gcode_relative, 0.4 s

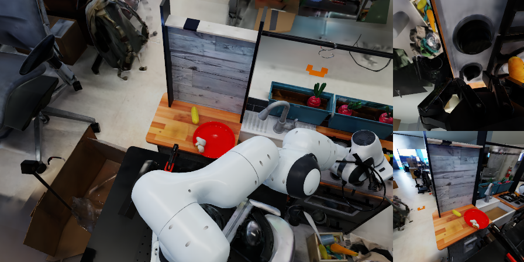R 513 -636 32, 4 -53 -85, 99 -7 9, 46. Camera -185 -96 1265, 50 15 -85, 29 -96 0

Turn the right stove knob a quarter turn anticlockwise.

G91 G1 X-0.3 Y0.4 Z0.2 A0.0 B0.0 C0.0 S45.5
